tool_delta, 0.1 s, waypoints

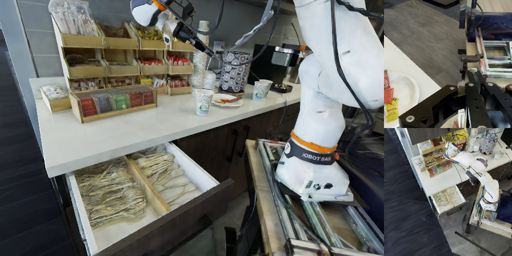R 86 69 846, 88 47 -7, -9 1 -100, 6. Camera 361, 4 46 89, 100 -9 0

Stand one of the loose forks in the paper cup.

R498484497501501498494
